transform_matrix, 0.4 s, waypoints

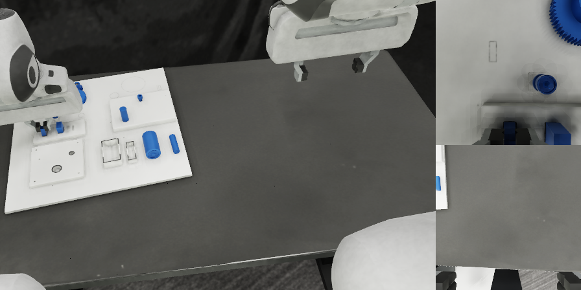R 334 -242 320, 1 -2 -100, 2 -100 2, 78. L 588 298 35, -1 2 -100, 9 -100 -2, 8. Camera -122 5 700, 66 -11 -75, -17 -99 0
right matrix: 1.000 0.023 0.013 0.334 0.023 -1.000 -0.019 -0.242 0.013 0.019 -1.000 0.320; gripper: 0.078
left matrix: 0.996 0.090 -0.007 0.588 0.090 -0.996 0.024 0.298 -0.005 -0.024 -1.000 0.035; gripper: 0.008

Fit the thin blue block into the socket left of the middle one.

left matrix: 0.997 0.082 0.002 0.586 0.082 -0.997 0.001 0.298 0.002 0.000 -1.000 0.036; gripper: 0.022
